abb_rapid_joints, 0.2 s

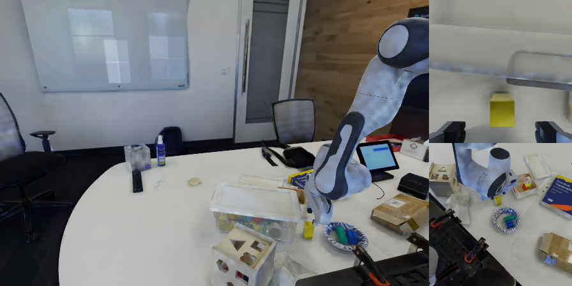R joints -8 46 6 -133 -14 180 -13, 464 23 97, 2 8 -100, 93 -38 -1, 62. Camera -147 603 660, 89 -28 -35, -29 -96 2
MoveAbsJ [-8.4,45.9,6.5,-133.4,-13.6,180.0,-13.1], vmax, fine, tool0;
g_MoveTo 61.6;

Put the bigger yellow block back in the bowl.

MoveAbsJ [-11.8,50.8,8.4,-129.8,-14.8,182.0,-15.0], vmax, fine, tool0;
g_MoveTo 55.4;
